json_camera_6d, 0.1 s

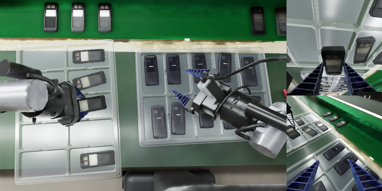R 114 -44 765, -73 -44 52, 58 -80 13, 73. L -184 30 800, 26 12 96, -19 -97 17, 47. Camera 862, 6 -19 -98
{"right": {"position": [0.114, -0.044, 0.765], "rotation": [-0.361, -0.403, -0.841, 0.585, -0.800, 0.133], "gripper": 0.073}, "left": {"position": [-0.184, 0.030, 0.800], "rotation": [-0.946, 0.225, 0.234, -0.189, -0.967, 0.168], "gripper": 0.047}}

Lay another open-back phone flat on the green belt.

{"right": {"position": [0.114, -0.044, 0.765], "rotation": [-0.361, -0.403, -0.841, 0.585, -0.800, 0.133], "gripper": 0.074}, "left": {"position": [-0.181, 0.029, 0.798], "rotation": [-0.947, 0.218, 0.238, -0.181, -0.969, 0.167], "gripper": 0.037}}
